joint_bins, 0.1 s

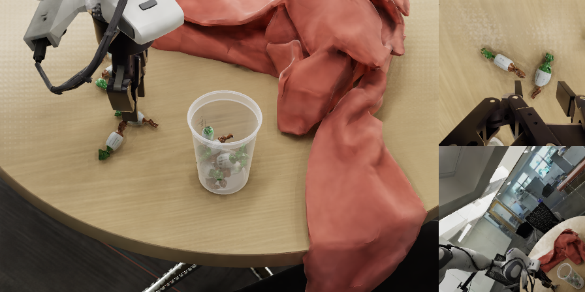R joints 42 60 -16 -105 39 160 30, 534 220 50, 0 0 -100, 58 81 0, 44. Camera 295 -461 768, 32 58 -75, 88 -47 1

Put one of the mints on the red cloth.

130 130 126 131 130 126 138 127
